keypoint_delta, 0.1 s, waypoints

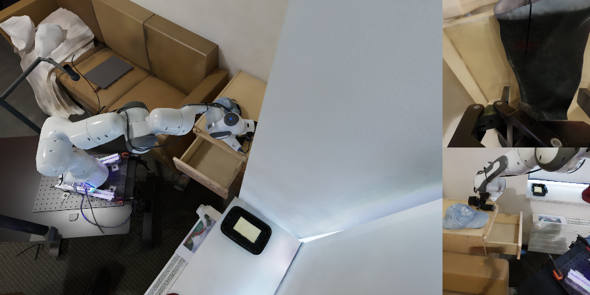R 141 1247 720, 26 92 28, -70 -2 71, 84. Camera 1258, 0 89 45, 100 0 0

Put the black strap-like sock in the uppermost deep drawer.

R506503503472498528532502465
